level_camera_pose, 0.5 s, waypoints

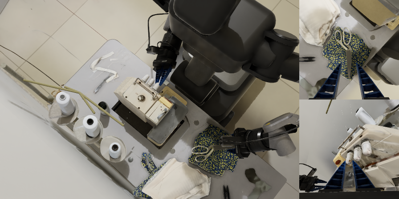R 41 1234 402, -30 1 -95, -65 73 21, 19. L 343 1295 140, -43 90 -2, -5 0 100, 39. Camera 1410, 0 97 26, 100 0 0
R510808350470501405435573521019 L586824285457590498495500600039

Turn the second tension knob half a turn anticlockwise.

R510808351469500405430567523029 L586824285457590498495500600040
